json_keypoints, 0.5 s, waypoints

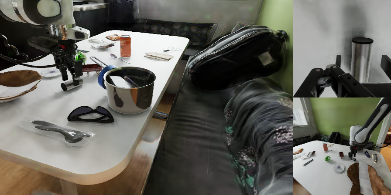R 577 146 30, -2 -1 -100, -9 100 0, 68. Camera 272 -507 356, 66 56 -50, 66 -75 4
{"arm": {"points": [579.7, 146.7, 150.5, 580.9, 102.0, 30.6, 572.7, 190.0, 30.3]}}

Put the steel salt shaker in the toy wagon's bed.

{"arm": {"points": [582.6, 147.9, 139.1, 586.3, 104.1, 19.0, 577.8, 191.8, 19.1]}}
